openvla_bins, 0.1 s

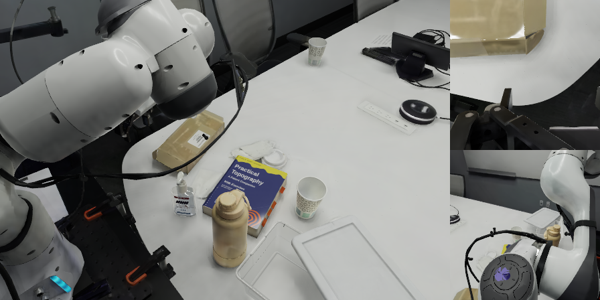R -287 -56 1129, 0 72 69, -52 59 -62, 88. Camera 888, 0 -71 -70

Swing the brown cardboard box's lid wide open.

130 126 130 128 138 132 255
